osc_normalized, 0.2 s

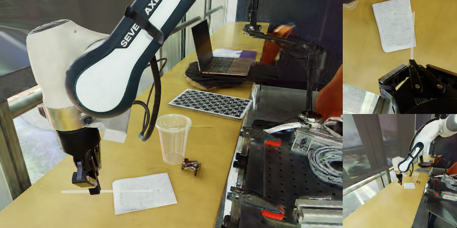R 636 198 59, -8 -7 -99, -40 91 -4, 5. Camera 315 581 473, 32 -84 -44, -94 -35 0

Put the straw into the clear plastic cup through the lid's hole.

[0.020, -0.113, 0.172, -0.090, -0.139, -0.156, 0.99]
